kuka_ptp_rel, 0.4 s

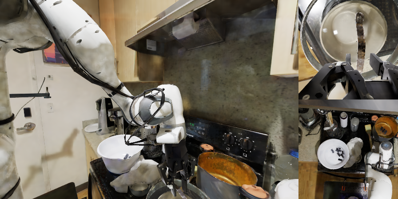R joints 6 2 -31 -137 -21 139 97, 434 -253 158, -10 -20 -98, 94 -33 -3, 34. Camera 134 -459 502, 64 76 -13, 76 -65 -1

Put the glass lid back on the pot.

PTP_REL {A1 -0.15, A2 -0.12, A3 -0.01, A4 -0.14, A5 0.41, A6 0.36, A7 -0.56}
GRIP(33.7)
